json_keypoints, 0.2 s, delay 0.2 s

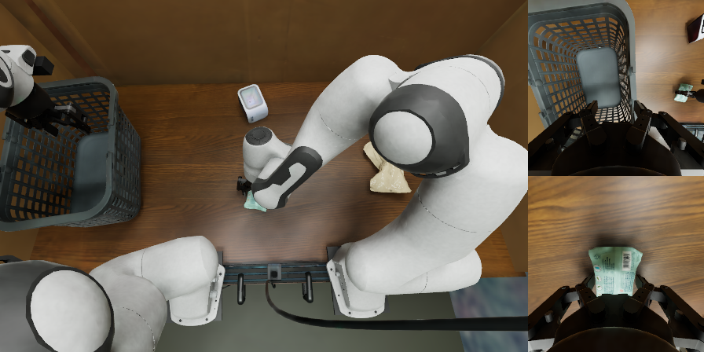R 252 51 10, -21 4 -98, -18 -98 0, 82. L 339 503 355, -1 0 -100, 0 -100 0, 72. Camera 7 38 907, 33 -1 -94, -4 -100 0
{"right": {"points": [277.1, 46.6, 126.9, 260.4, 101.2, 9.7, 242.6, 1.1, 9.8]}, "left": {"points": [340.2, 503.1, 475.1, 339.5, 457.1, 355.2, 339.3, 548.6, 355.0]}}

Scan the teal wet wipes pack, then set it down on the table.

{"right": {"points": [279.4, 48.2, 132.8, 259.8, 83.1, 15.5, 249.2, 22.3, 15.4]}, "left": {"points": [340.1, 503.1, 474.9, 339.3, 457.1, 355.0, 339.2, 548.6, 354.8]}}
